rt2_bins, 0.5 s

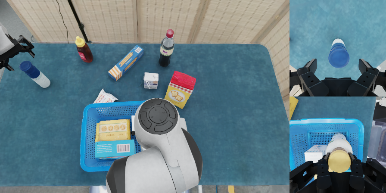R 341 -13 214, 0 1 -100, -99 -17 0, 36. L 591 532 201, 0 1 -100, -77 64 0, 85. Camera 250 2 855, 36 3 -93, 12 -99 1

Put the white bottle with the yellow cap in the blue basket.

0 128 128 127 128 128 130 80 126 129 110 128 128 128 1
